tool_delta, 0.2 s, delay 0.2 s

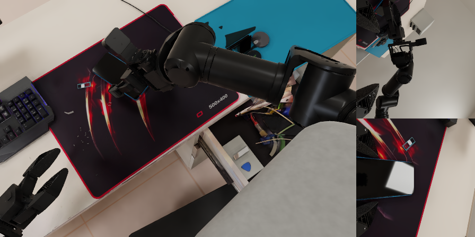R -164 852 380, -48 81 33, 57 0 82, 84. L -236 659 111, 67 -13 73, 46 -70 -54, 92. Camera 866, 0 96 28, 100 0 0

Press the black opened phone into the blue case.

R499498476500504500472 L500500500500500500499
